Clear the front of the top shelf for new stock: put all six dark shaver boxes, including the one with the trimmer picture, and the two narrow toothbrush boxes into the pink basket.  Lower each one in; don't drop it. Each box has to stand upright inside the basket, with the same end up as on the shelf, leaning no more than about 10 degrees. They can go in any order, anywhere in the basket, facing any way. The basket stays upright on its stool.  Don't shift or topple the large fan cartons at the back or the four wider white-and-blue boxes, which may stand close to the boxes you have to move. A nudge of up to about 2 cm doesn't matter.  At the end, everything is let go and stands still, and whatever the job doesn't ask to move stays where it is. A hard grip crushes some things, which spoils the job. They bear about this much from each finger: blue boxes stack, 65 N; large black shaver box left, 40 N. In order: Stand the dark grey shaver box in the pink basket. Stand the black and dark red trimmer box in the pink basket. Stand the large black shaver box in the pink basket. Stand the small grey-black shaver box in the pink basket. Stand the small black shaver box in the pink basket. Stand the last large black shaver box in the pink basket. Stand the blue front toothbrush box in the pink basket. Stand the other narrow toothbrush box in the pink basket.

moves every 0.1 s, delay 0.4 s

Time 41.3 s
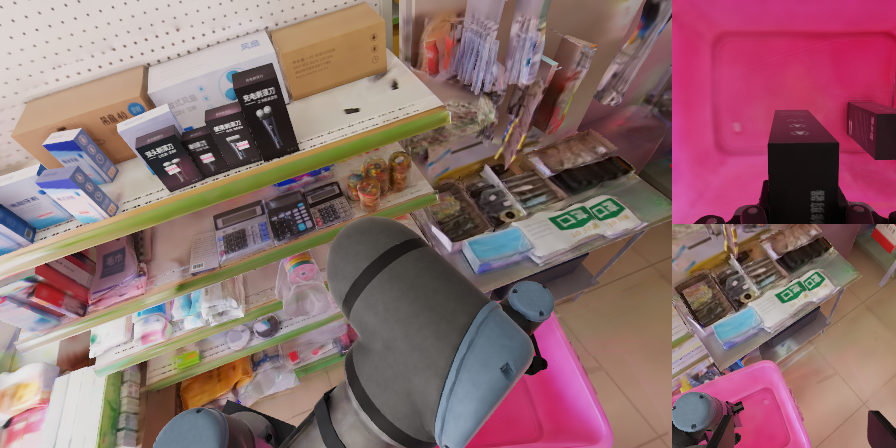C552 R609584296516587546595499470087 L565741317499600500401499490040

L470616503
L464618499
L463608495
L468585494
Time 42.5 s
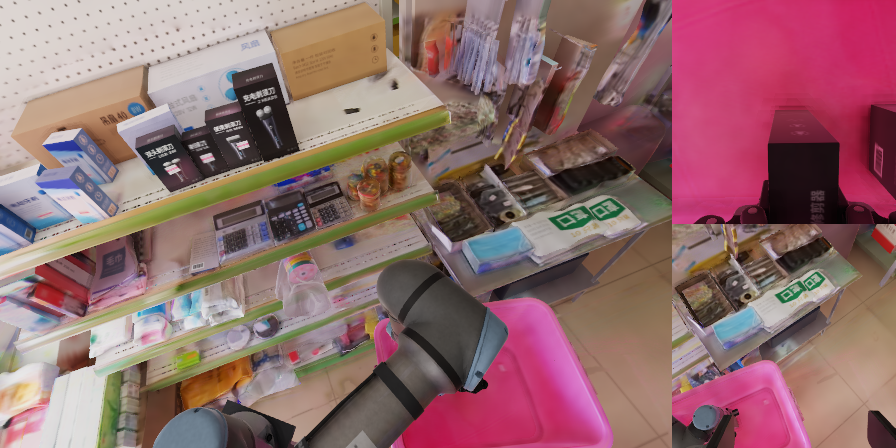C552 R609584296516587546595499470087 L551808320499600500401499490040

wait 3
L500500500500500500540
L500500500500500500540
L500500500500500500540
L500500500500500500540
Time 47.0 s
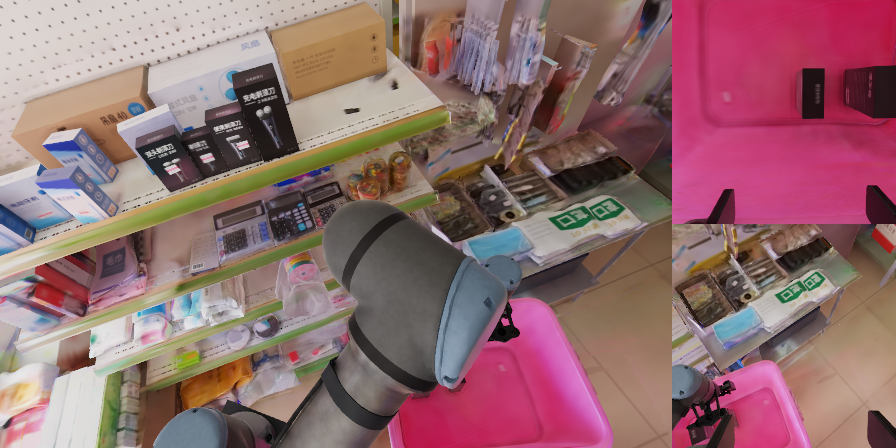C552 R609584296516587546595499470087 L559743335500600500401500490088

L501488511500497500500
L501472524500493500500
L501451540500489500500
L499429555500484500500
L495407568500480500500
L488385578500475500500
L488405563500480500500
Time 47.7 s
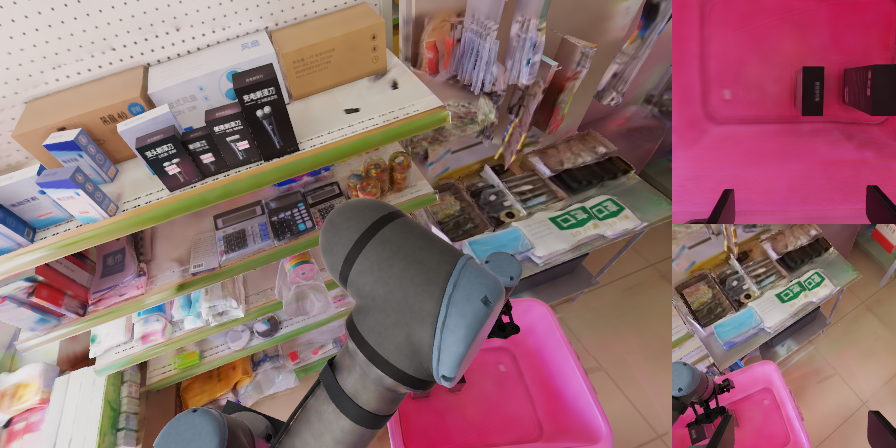C552 R609584296516587546595499470087 L559741337499600500401499488088

L479390565500477500500
L469374566500475500500
L473397552500480500500
L461376554501476500500
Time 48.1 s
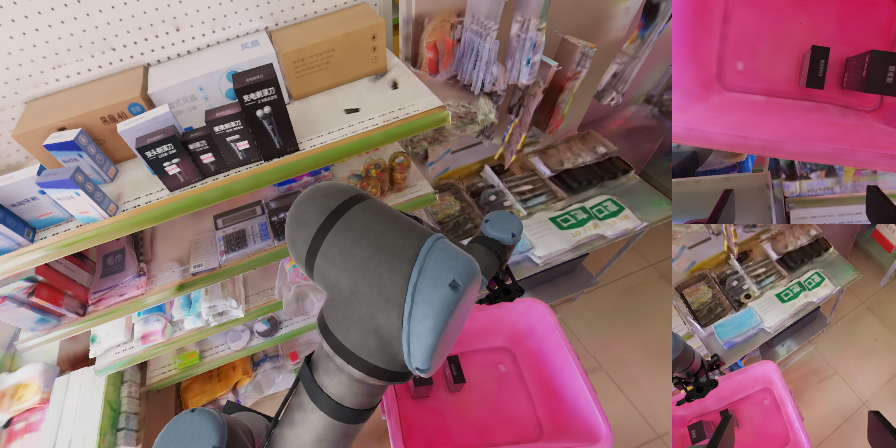C552 R609584296516587546595499470087 L559721352499600500404499472088

L469407538501482500500
L456385539501478500500
L442364536500475500500
L451387528500479500500
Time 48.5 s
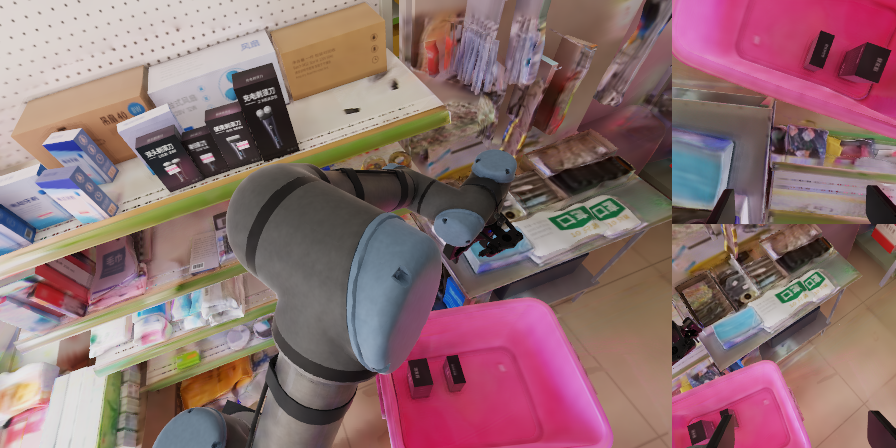C552 R609584296516587546595499470087 L553694367499600499411499455088

L438369522500476500500
L453404513500482500500
L440387507500478500500
L429373497500475500500
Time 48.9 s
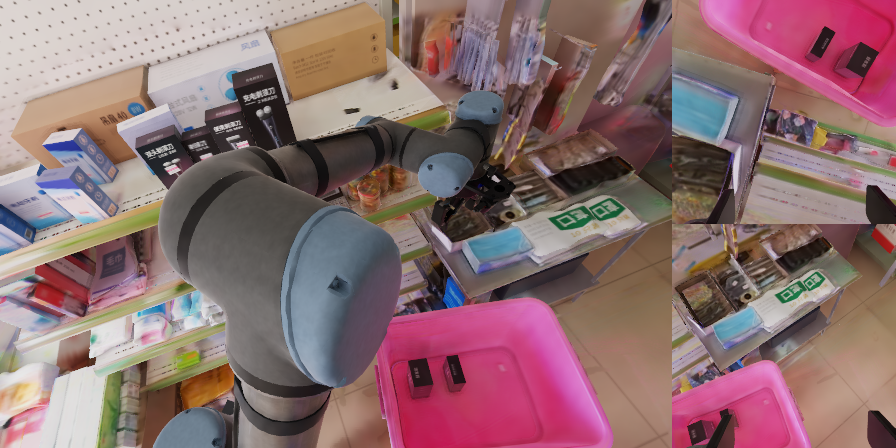C552 R609584296516587546595499470087 L543667377499600500420499440088

L441396495500480500500
L433387486501478500500
L430386476501477500500
L444411479501482500500
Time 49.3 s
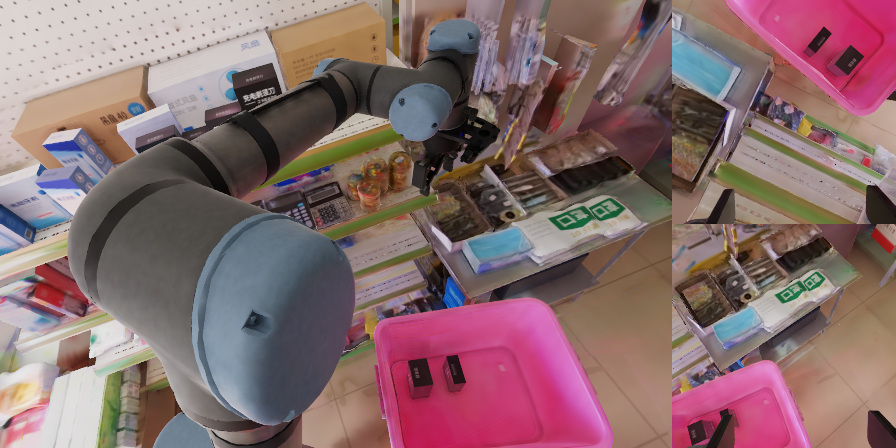C552 R609584296516587546595499470087 L530640381499600499432499426088

L441409472500481500500
L443414467500482500500
L445419463500482500500
L451429464500484500500
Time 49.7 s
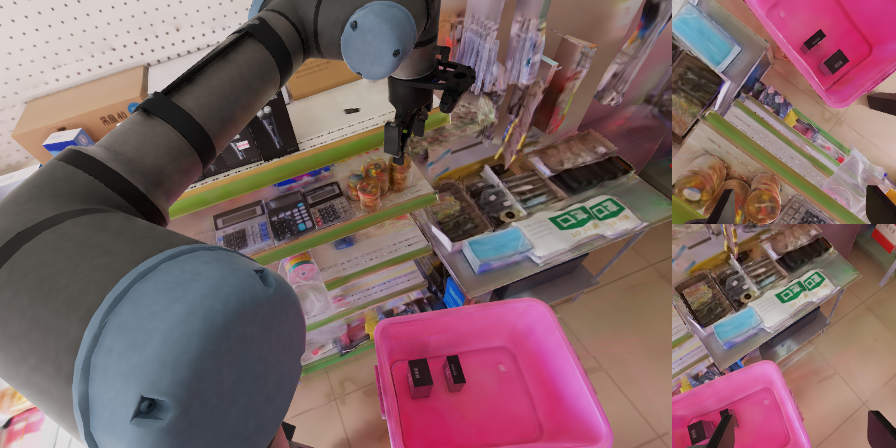C552 R609584296516587546595499470087 L514612379499600499447499415088

L463446470500488500500
L476465480500492500500
L486479488500495500500
L493489494
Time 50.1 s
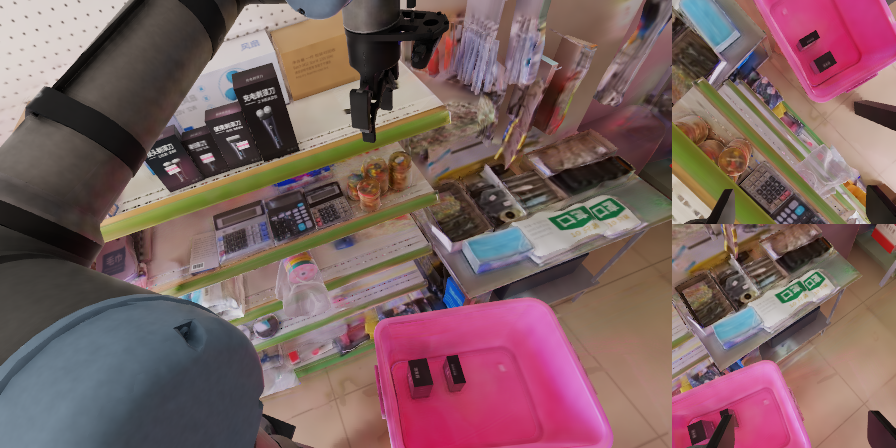C552 R609584296516587546595499470087 L500591371499600499461499408088

L496494497
L498497499
hold
hold
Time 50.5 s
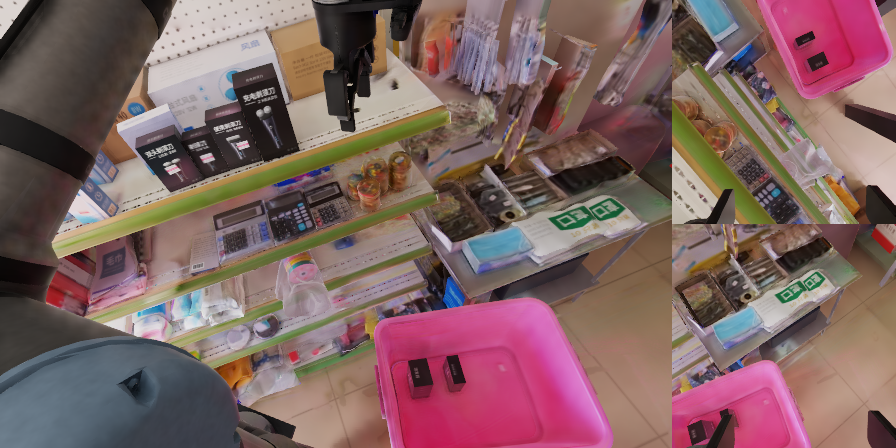C552 R609584296516587546595499470087 L493581366499600499468499405088

hold
hold
hold
hold
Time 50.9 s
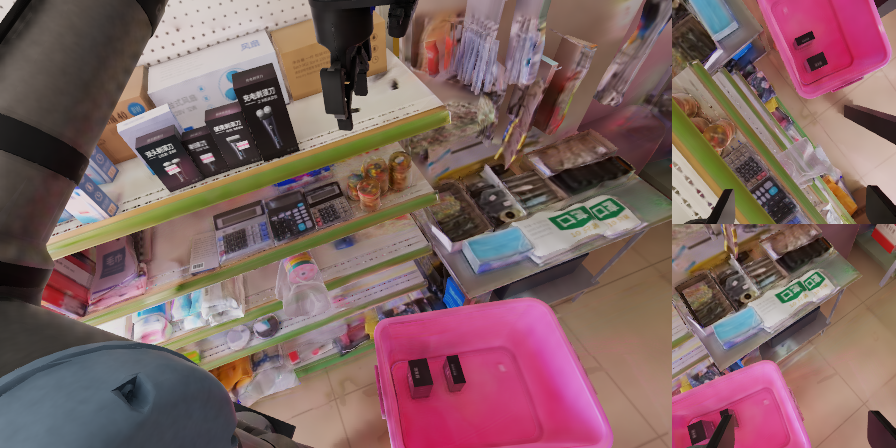C552 R609584296516587546595499470087 L492580365500600499469499405088

L491498510500497500500
L465490534500487500500
L427481563500474500500
L386474586500461500500
L399478573500466500500
L377476574500462500500
L408483551500472500500
L399483547500471500500
L412487537500475500500
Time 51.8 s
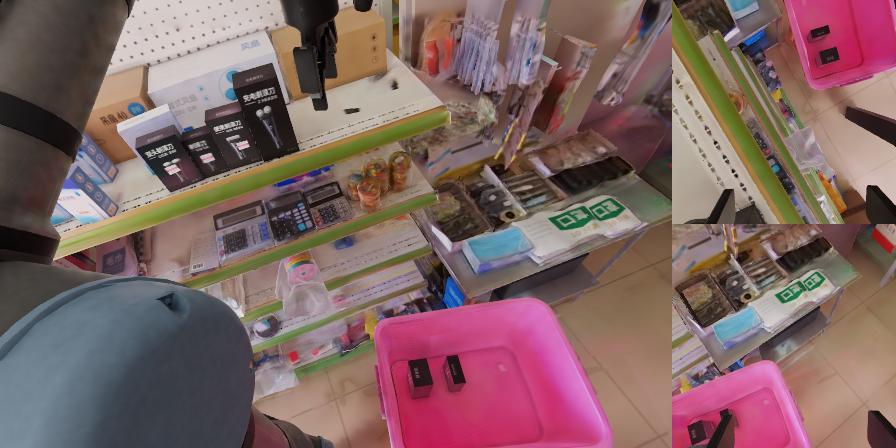C552 R609584296516587546595499470087 L478576378500600500487500401088

L434491526499482500500
L456495516499488500500
L476498509499494500500
L488500504500497500500
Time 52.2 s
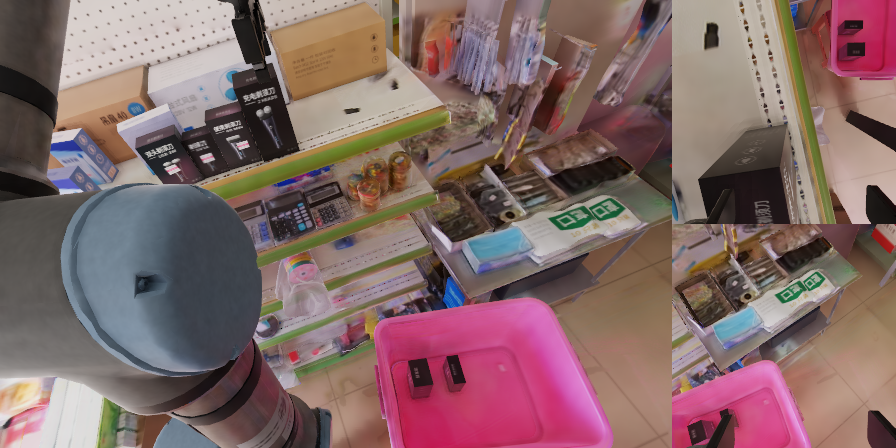C552 R609584296516587546595499470087 L453571393500600500514500401088

L494501502
L497501501
L499501501
hold
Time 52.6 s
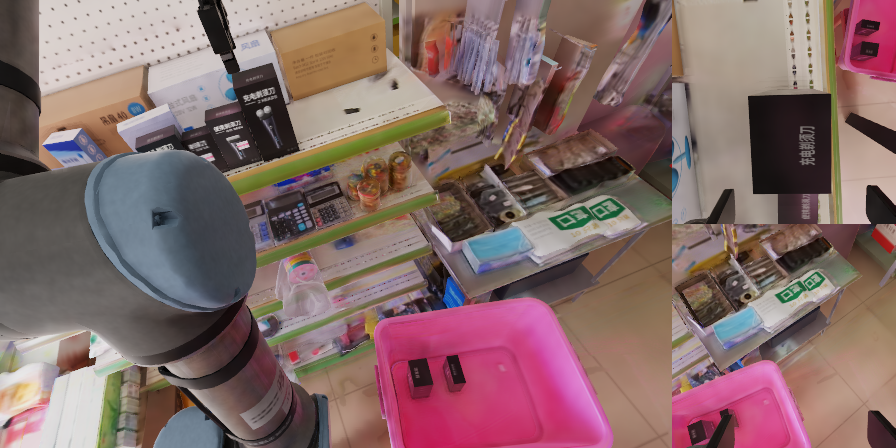C552 R609584296516587546595499470087 L440569398500600500526500403088

hold
hold
L505510502
L515531505
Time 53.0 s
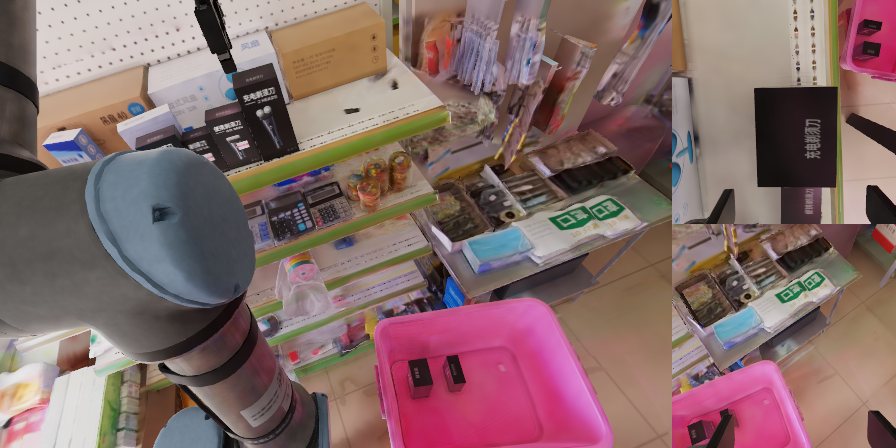C552 R609584296516587546595499470087 L439569398500600500527500404088

L525552507
L527556506
L522545504
L515530502
L509516501
L505507500
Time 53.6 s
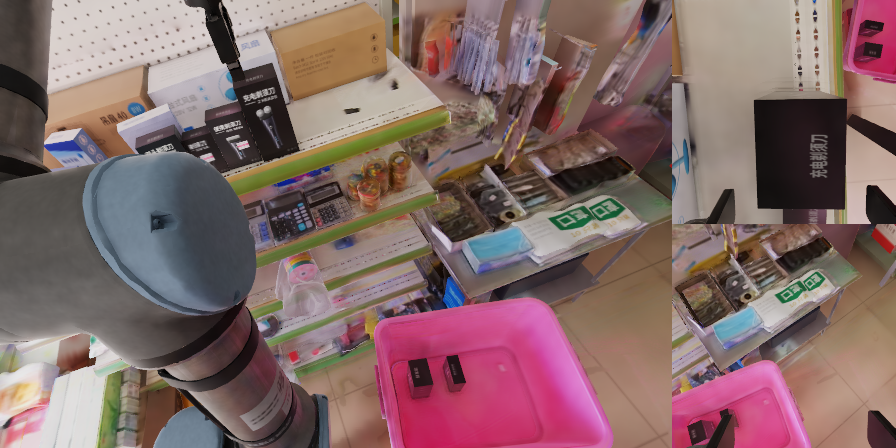C552 R609584296516587546595499470087 L442575399500600500527500404088

L502502500
hold
L499497500
L498496500
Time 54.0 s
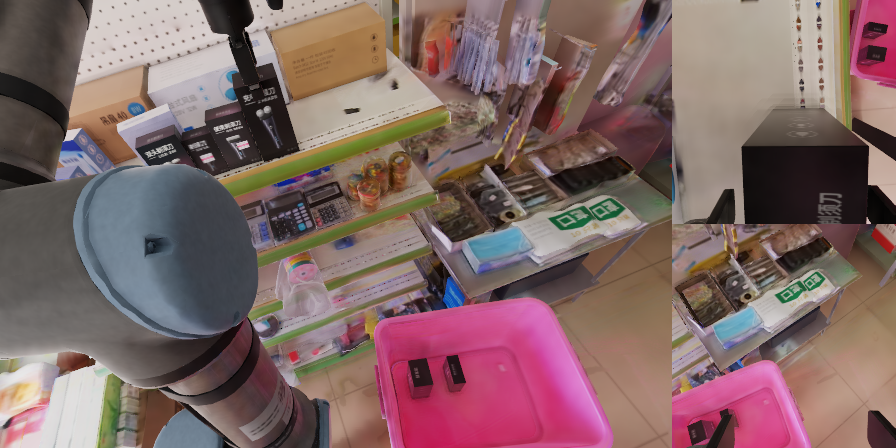C552 R609584296516587546595499470087 L446585400500600500527500404088

L498496500
L498497500
L498498500
hold
hold
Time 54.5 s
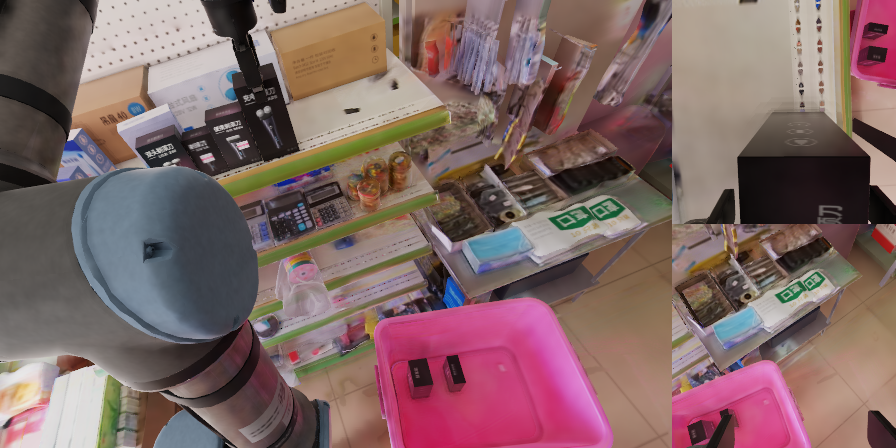C552 R609584296516587546595499470087 L447585400500600500527500404088

hold
L501502500
L501502500
L501502500499500500460
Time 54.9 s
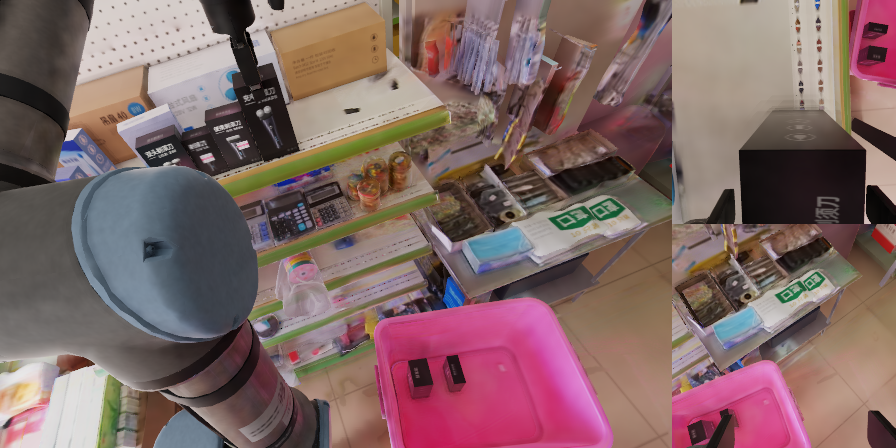C552 R609584296516587546595499470087 L446584400500600500527500404088

L501502500499500500460
L501501500499500500460
hold
L501499500500500500460
L500499500500500500460
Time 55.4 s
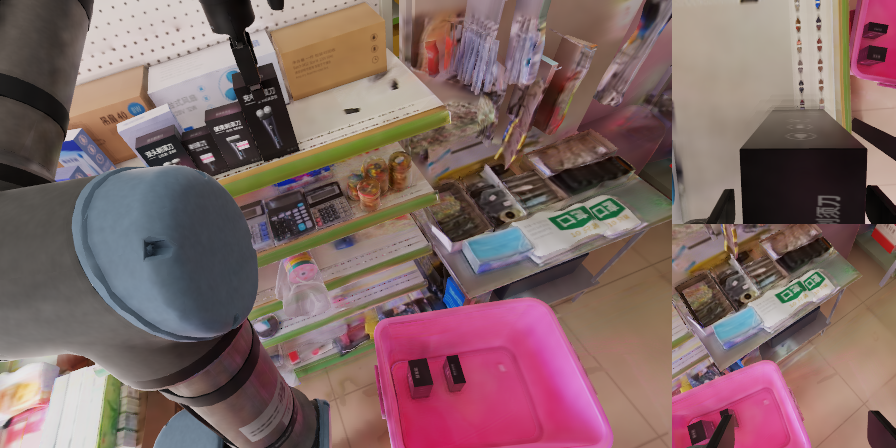C552 R609584296516587546595499470087 L446584400500600500527500404088

L500499500501500500460
L500499500501500500460
hold
hold
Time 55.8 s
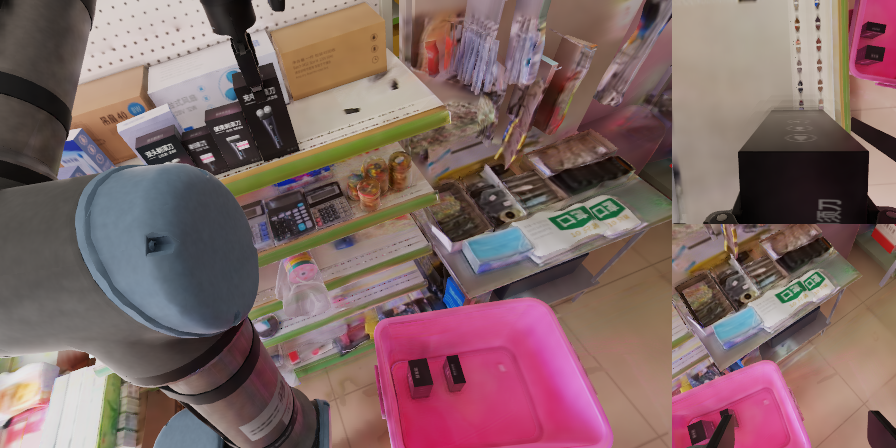C552 R609584296516587546595499470087 L446585400500600499527499404067

hold
hold
L500494500
L500488500
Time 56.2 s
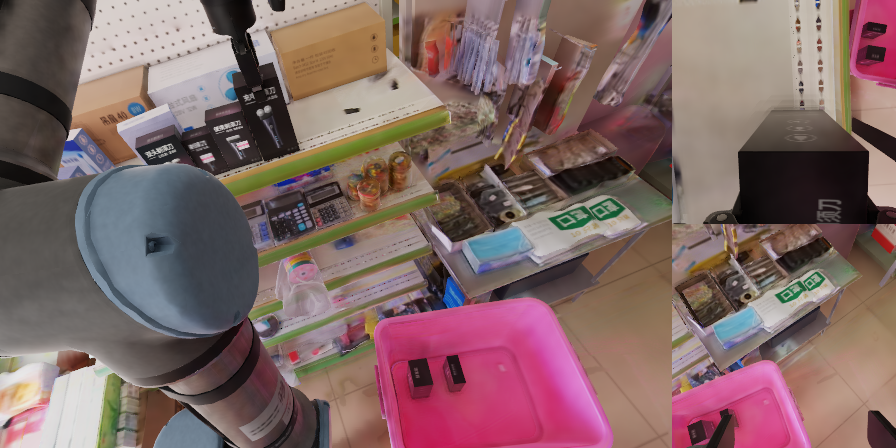C552 R609584296516587546595499470087 L446585400500600499527499404067

L500482500
L500479501
L500484501
L500489501
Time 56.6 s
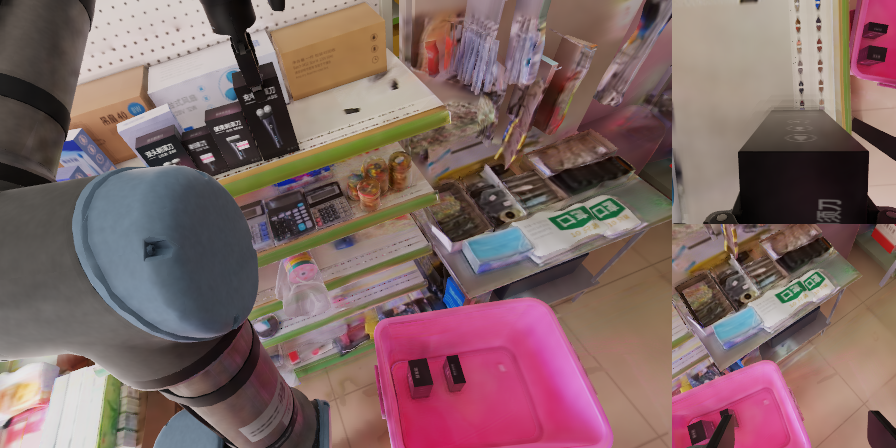C552 R609584296516587546595499470087 L447584400500600500527500404067

L500494501
L500498501
hold
hold
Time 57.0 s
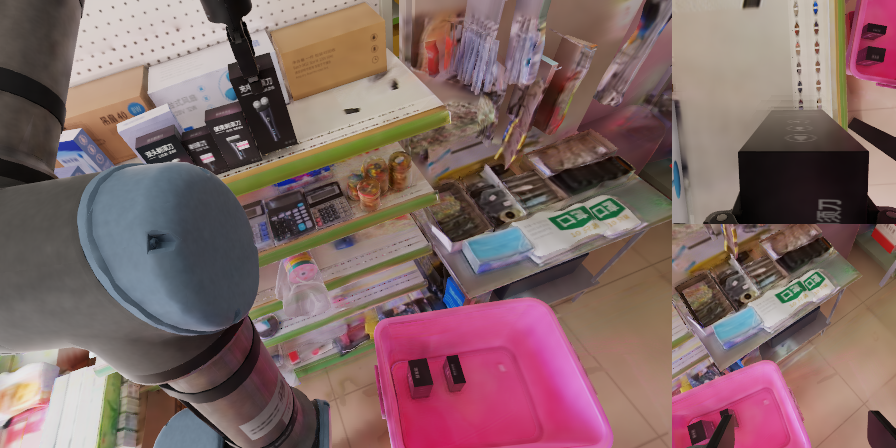C552 R609584296516587546595499470087 L447580400500600500527500404067

hold
hold
hold
hold
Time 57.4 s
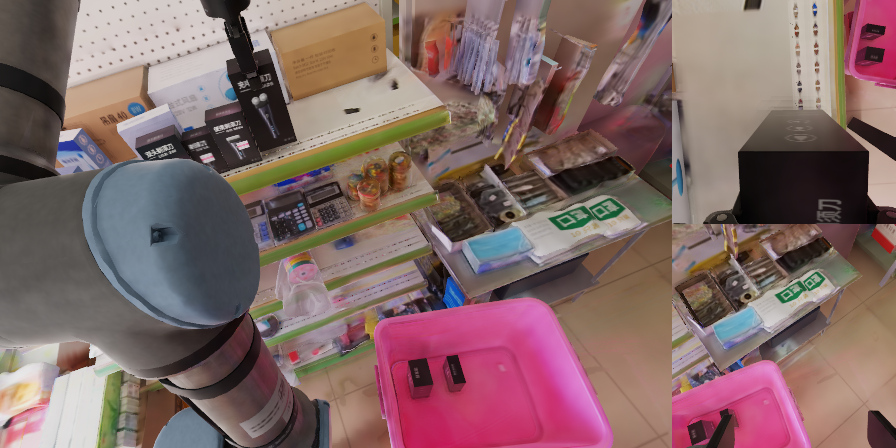C552 R609584296516587546595499470087 L447578400500600500527500404067

L519494478500506500490
L558481426500519500490
L588471372500531500490
L579474381500528500490
L557481407500521500490
L543487418500518500490
L527492445500512500490
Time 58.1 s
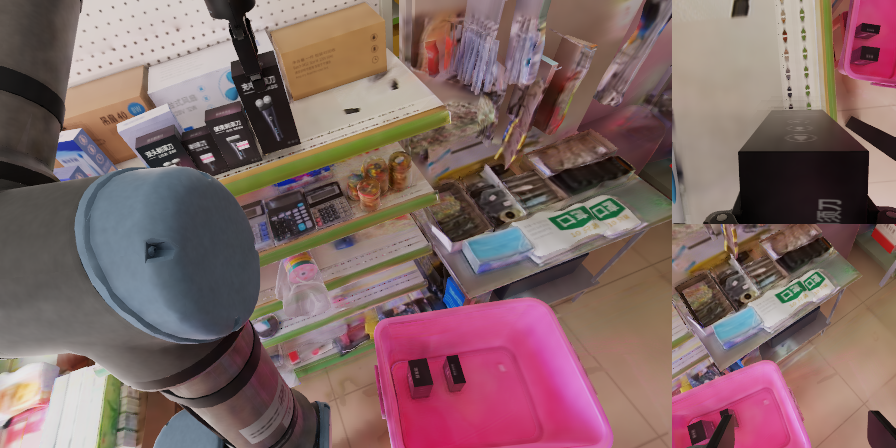C552 R609584296516587546595499470087 L452577394500600499522499402067

L518495462500508500490
L510496477500505500490
L505498488
L502498494
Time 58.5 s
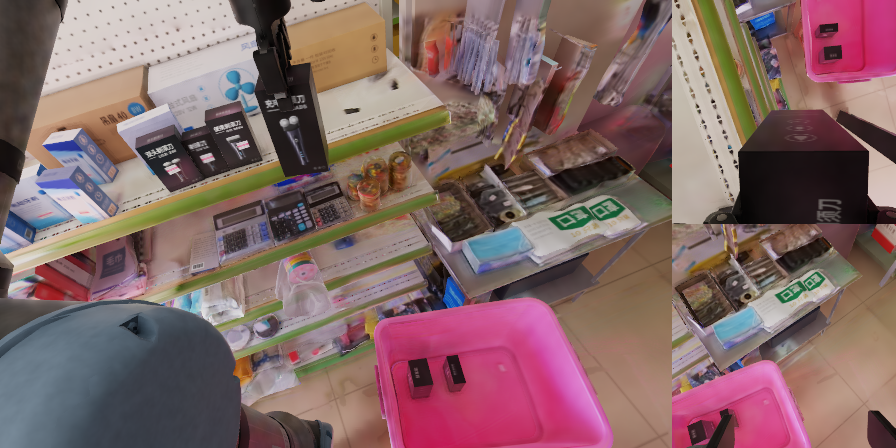C552 R609584296516587546595499470087 L468572369500600499501499400067

L501498496
L500499498
hold
hold
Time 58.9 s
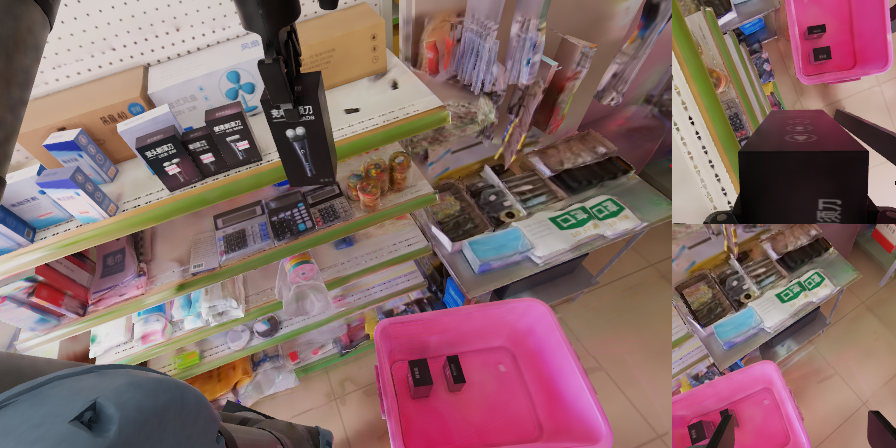C552 R609584296516587546595499470087 L471571362500600499496499400067

hold
hold
L502503502
L509511506500503500490
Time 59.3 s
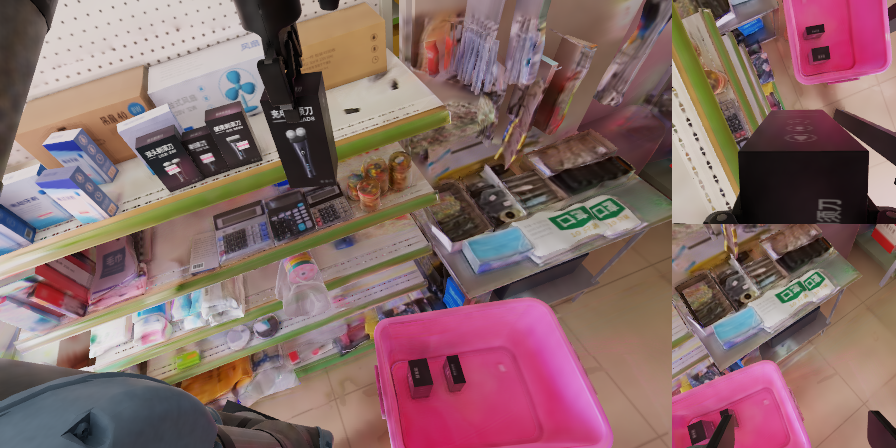C552 R609584296516587546595499470087 L472571361500600499495499400067

L521523512500507500490
L536540519500512500490
L552558523500517500490
L568576524500522500490
L583594521500526500490
L568577514500521500490
L578589506500524500490
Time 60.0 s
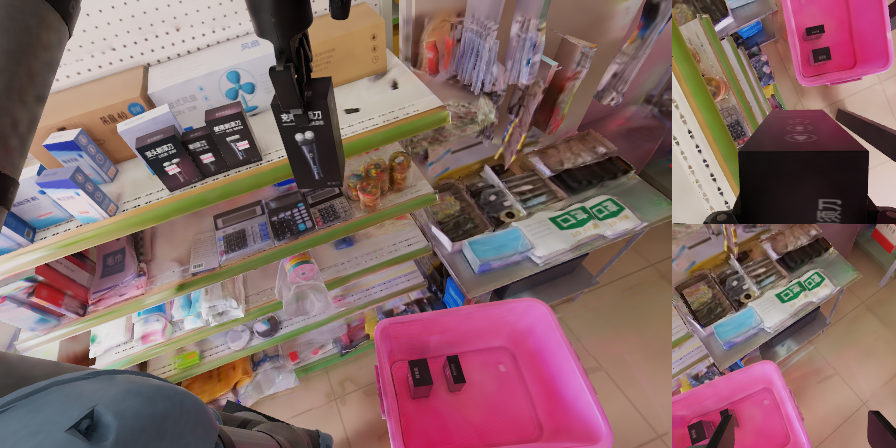C552 R609584296516587546595499470087 L476576364500600499490499400067

L588602495500527500490
L572584494500522500490
L582600481500526500490
L589614466500529500490
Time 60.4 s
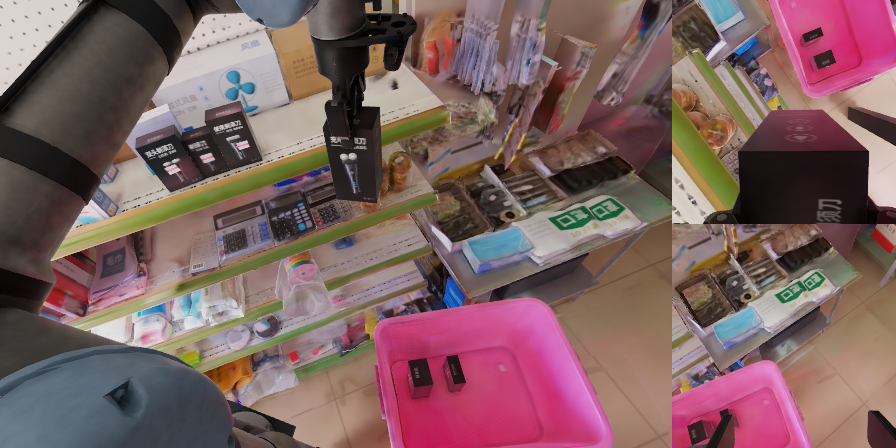C552 R609584296516587546595499470087 L493594369500600500472500404067

L572594469500524500490
L579609452500528500490
L557581461500520500490
L563597444500525500490
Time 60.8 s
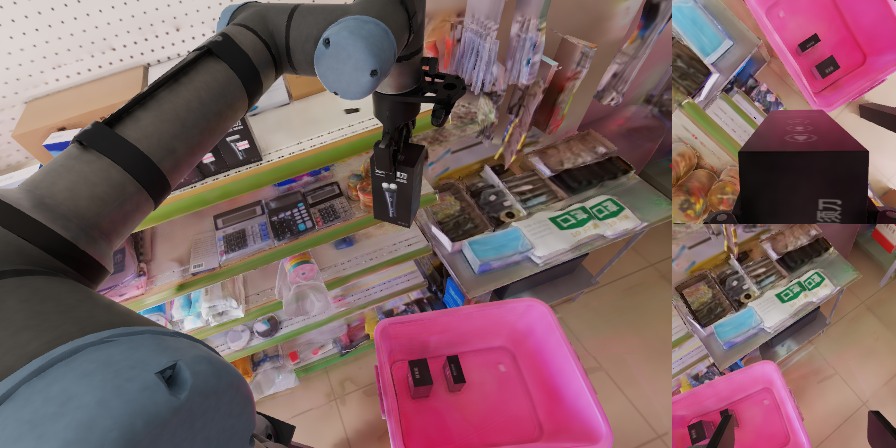C552 R609584296516587546595499470087 L512616367500600500453500412067

L565610425500529500490
L552591436500524500490
L551602418500527500490
L535575438500520500490
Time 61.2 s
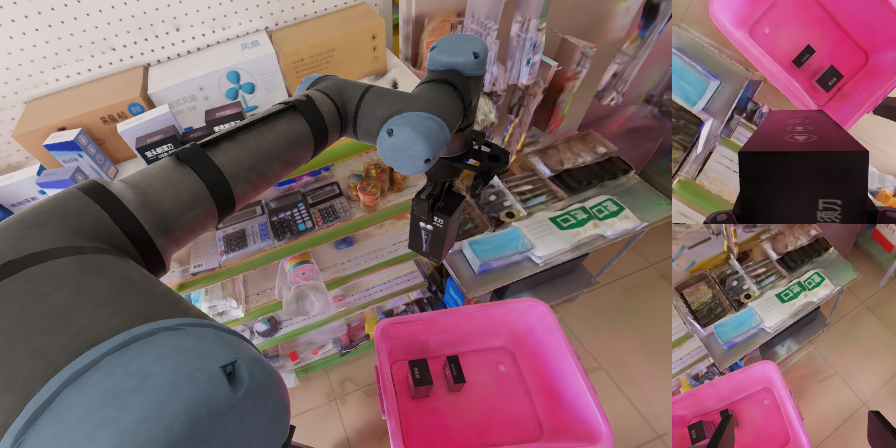C552 R609584296516587546595499470087 L530640358500600500435500424067

L534585421500524501490
L529592407500527501490
L521575423500522501490
L516580412500524500490
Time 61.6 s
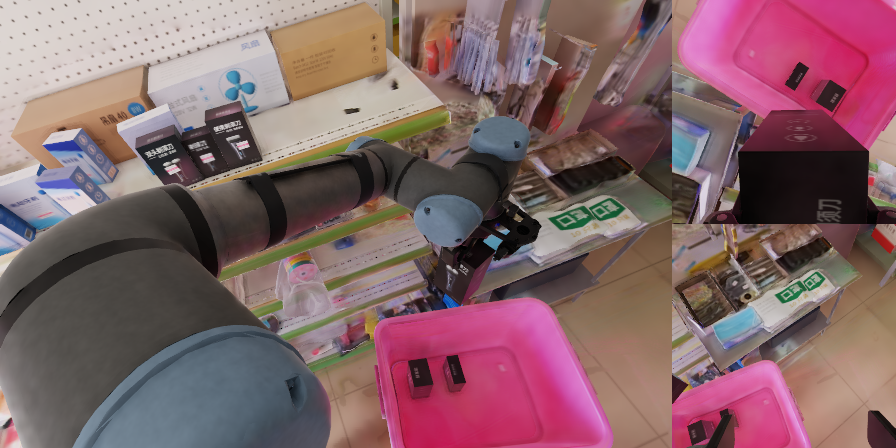C552 R609584296516587546595499470087 L543664342500600500420500440067

L508579408500524500490
L502579402500525500490
L495575403500525500490
L490565411500523500490
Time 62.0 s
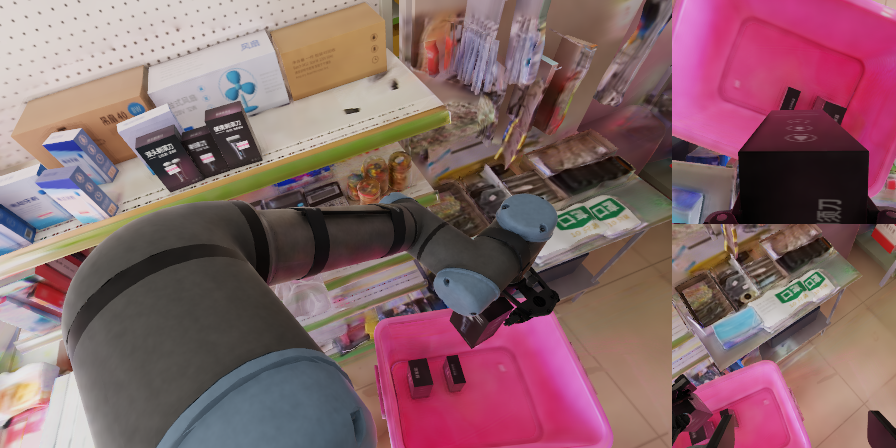C552 R609584296516587546595499470087 L551684322499600500410500457067

L488552427500519500490
L489538446500514500490
L492524465500509500490
L495514480500505500490
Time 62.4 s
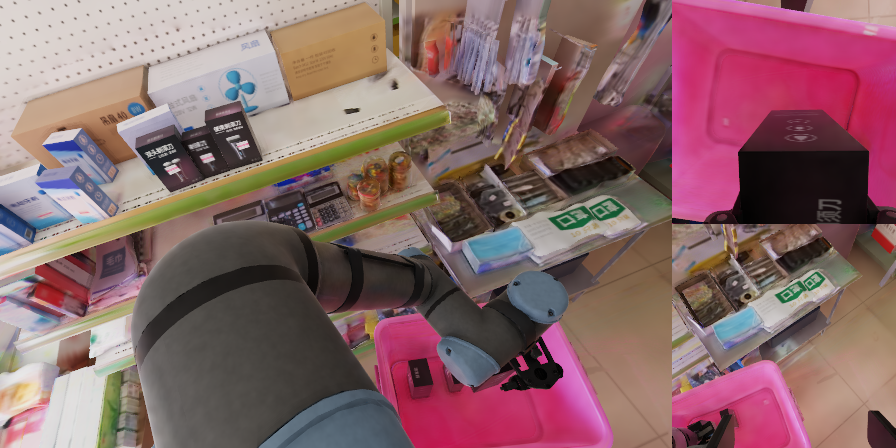C552 R609584296516587546595499470087 L552702300500600500403500476067

L497508490
L499505495
L499503497
L500502499
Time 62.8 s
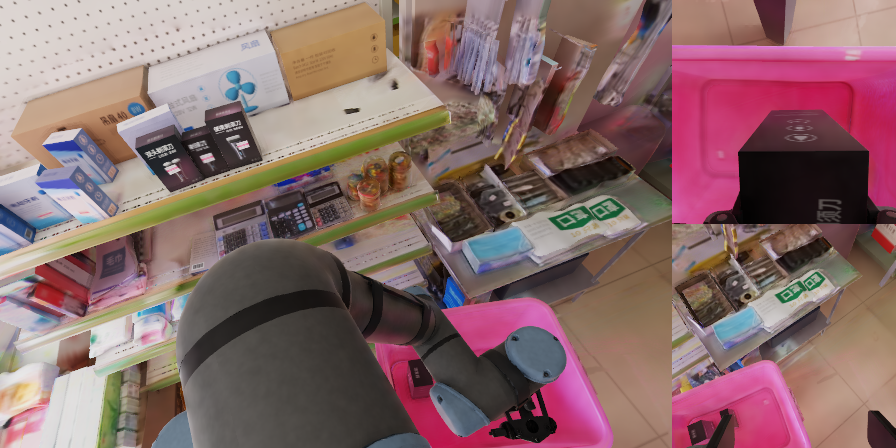C552 R609584296516587546595499470087 L549712286500600500401500489067

hold
hold
hold
hold
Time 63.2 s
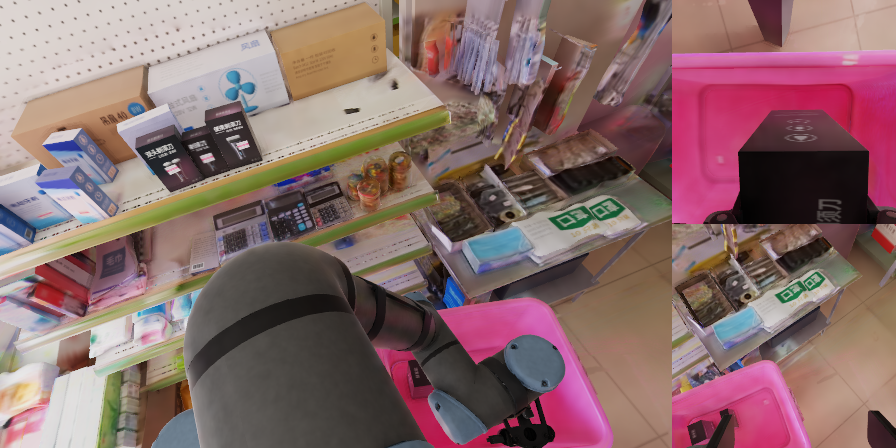C552 R609584296516587546595499470087 L549713284500600500400500490067

hold
L501503502
L502516506
L503536511
L504559517
L502583522
L497605524
L488623523
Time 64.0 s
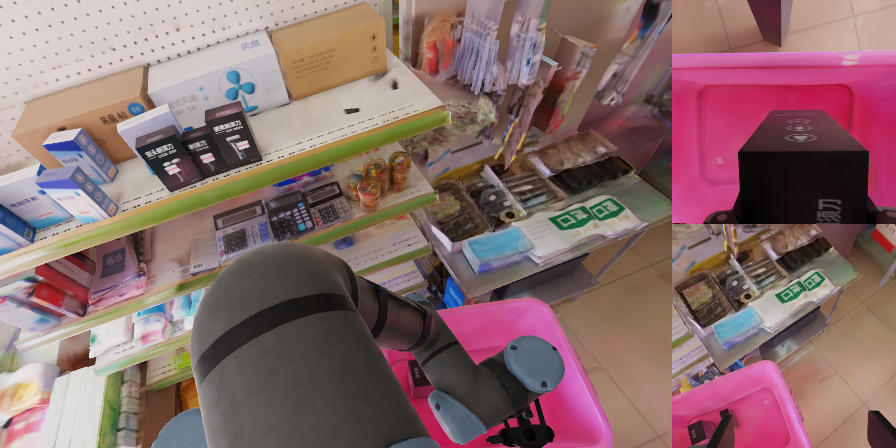C552 R609584296516587546595499470087 L549715284500600500400500490067

L488599517
L479607514
L470613509
L460622505
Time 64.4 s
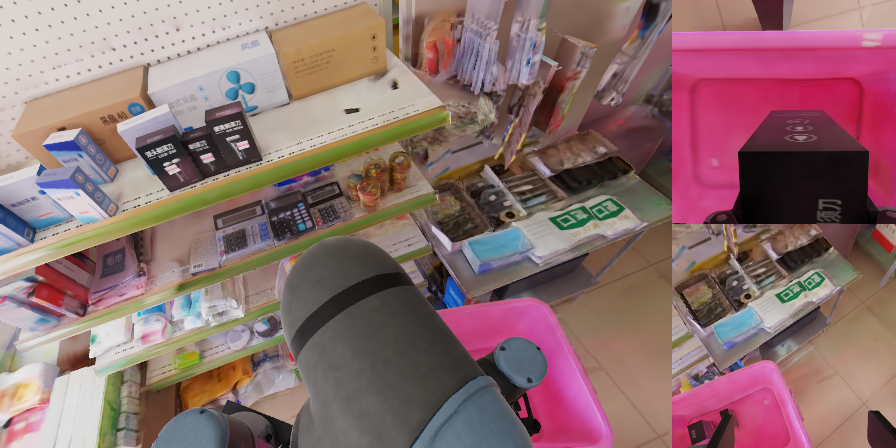C552 R609584296516587546595499470087 L550733289500600500400500490067

L465597502
L459597497
L455591492
L452588489
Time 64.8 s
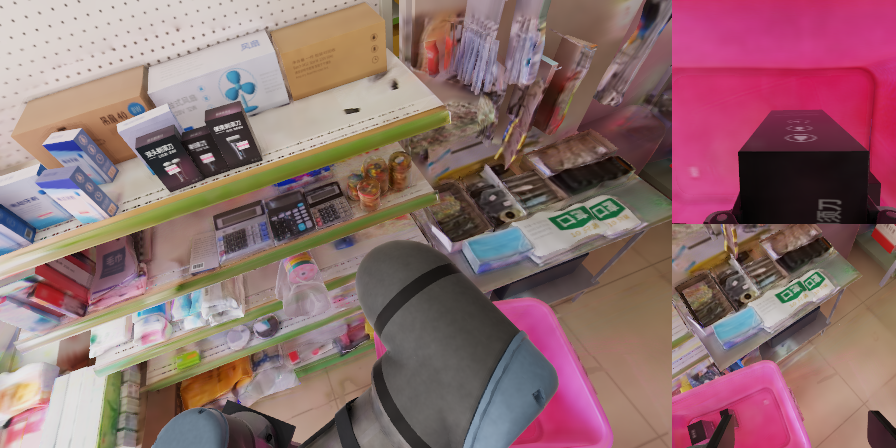C552 R609584296516587546595499470087 L545760293500600500400500490067

L453578487
L462559489
L474539492
L484522495
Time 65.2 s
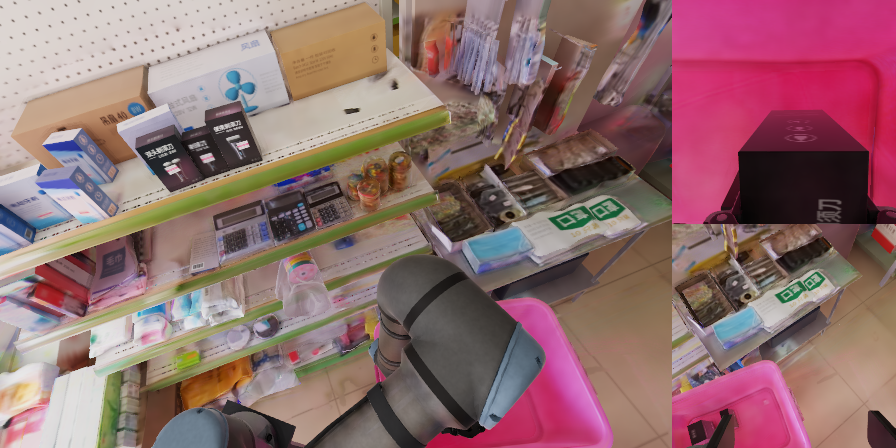C552 R609584296516587546595499470087 L536784292500600500400500490067

L492511497
L496505499
L498502499
hold
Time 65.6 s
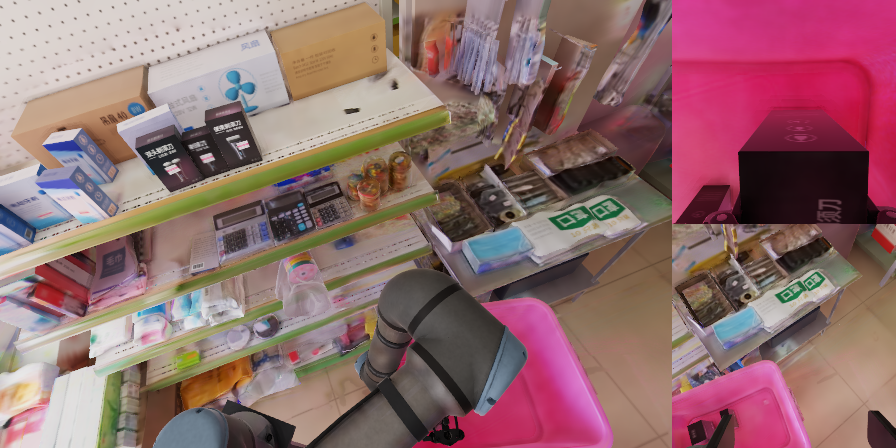C552 R609584296516587546595499470087 L527800290500600500400500490067

hold
hold
hold
L500500500500500500518
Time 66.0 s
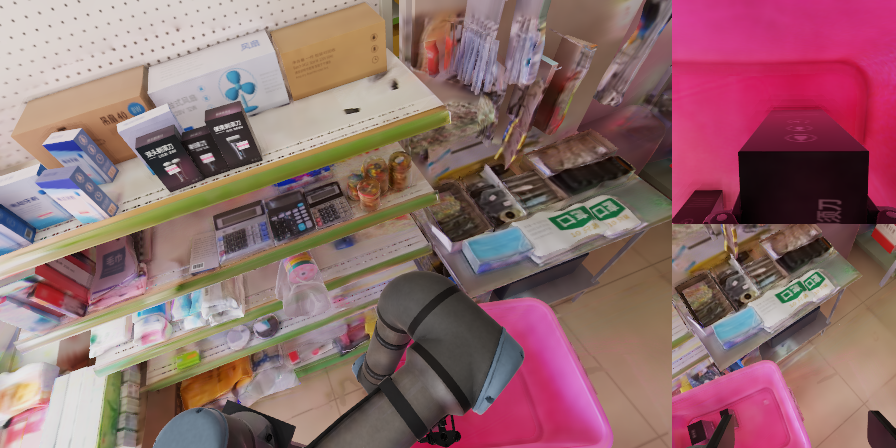C552 R609584296516587546595499470087 L525802289500600500400500490067

L500500500500500501518
L500500500500500501518
L500500500500500501518
L500500500500500500517
L501499501
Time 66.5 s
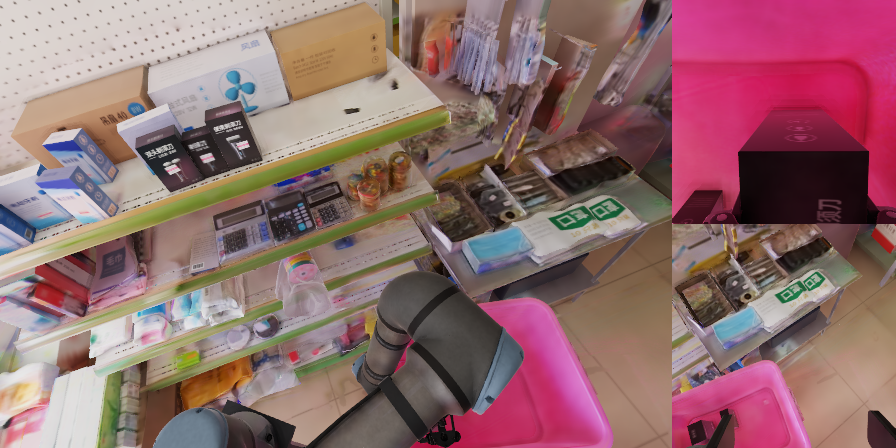C552 R609584296516587546595499470087 L525802289500600501400500490067

L502499501
L502499501
hold
hold
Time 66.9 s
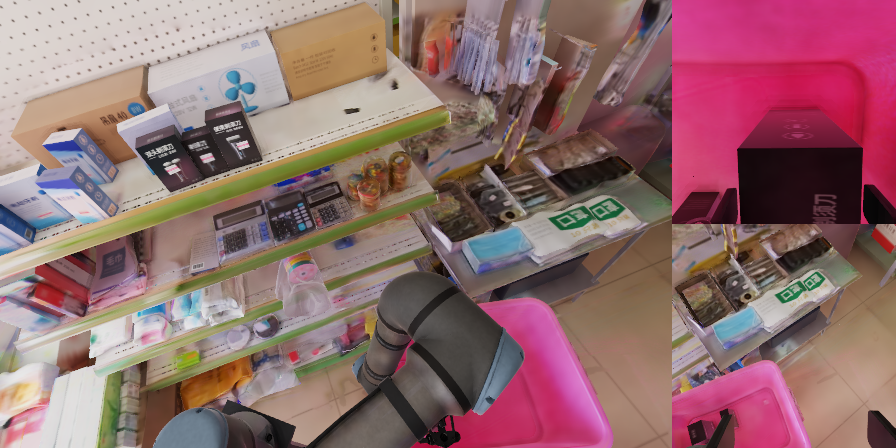C552 R609584296516587546595499470087 L525802289499600500400499490085

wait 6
L500493503
L501473513
L501444525
L498414536
L492390542
L483376542
L483402531
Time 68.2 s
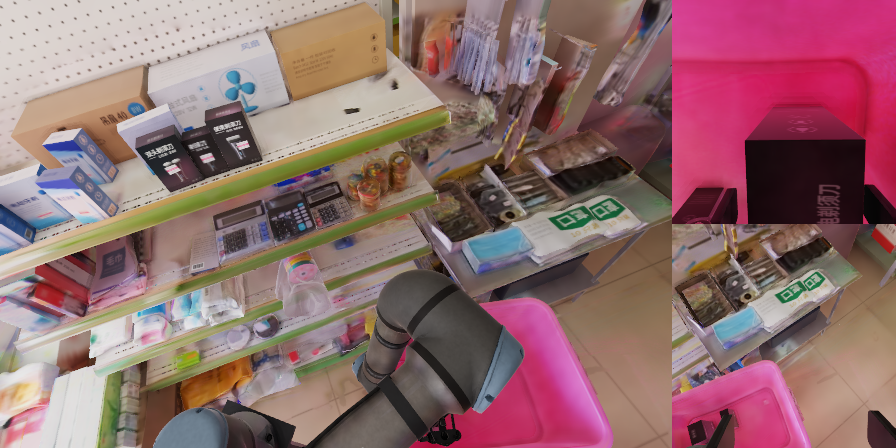C552 R609584296516587546595499470087 L525800291500600500400500490085

L477406524
L475418517
L477433512
L483453507
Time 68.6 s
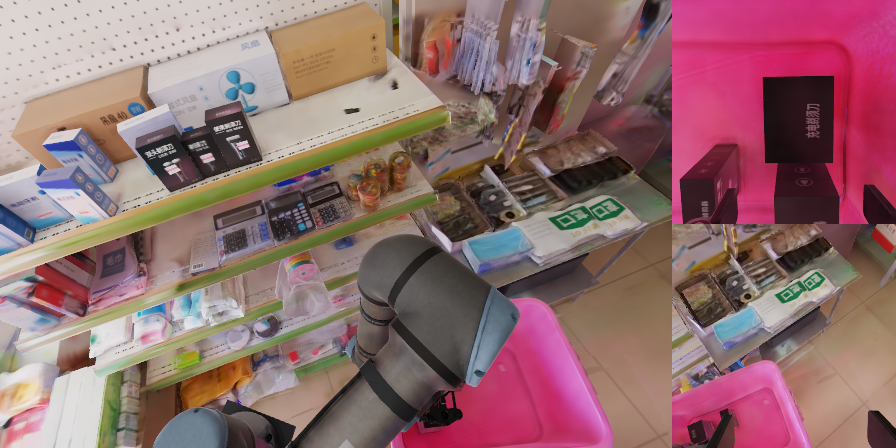C552 R609584296516587546595499470087 L525776300500600500400500490085

L489472504
L494485501
L497493500
L498497500
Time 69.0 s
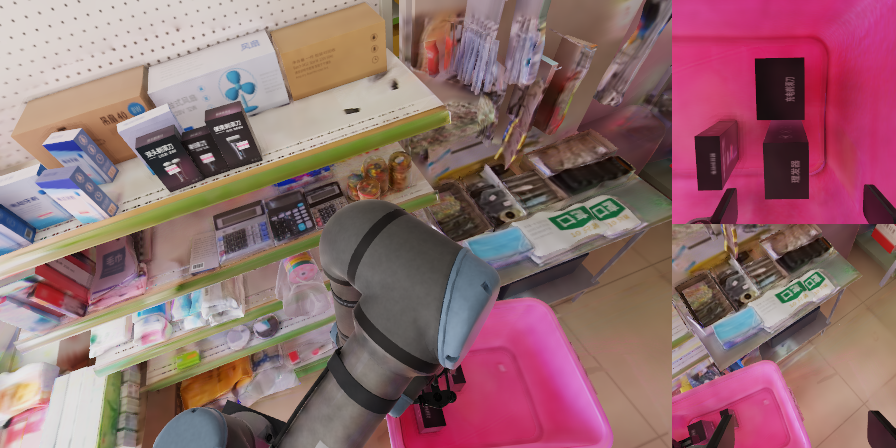C552 R609584296516587546595499470087 L519756305500600500400500490085

hold
hold
hold
hold
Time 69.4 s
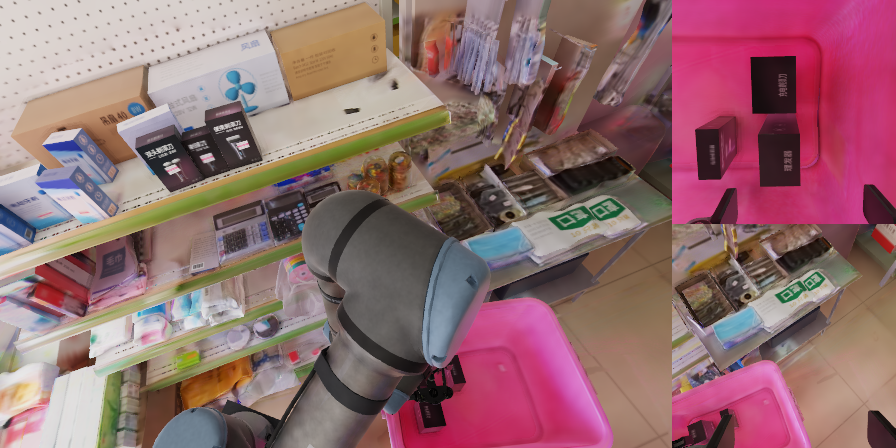C552 R609584296516587546595499470087 L517750306500600500400500490085

hold
L501499502
L503495508500498500500
L505489517500495500500
L508480530500492500500
L511470543500489500500
L511459555500485500500
L511447567500482500500
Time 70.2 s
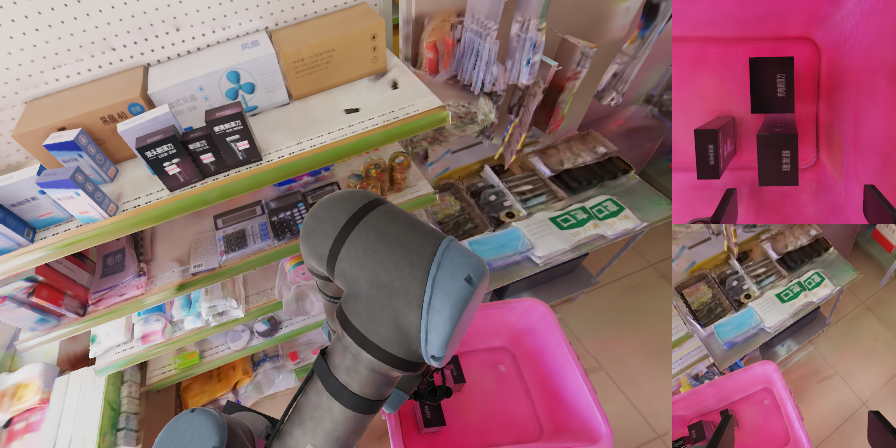C552 R609584296516587546595499470087 L517750307499600500401499490085

L508435576500480500500
L504421584500477500500
L497408589500475500500
L495425569501480500500
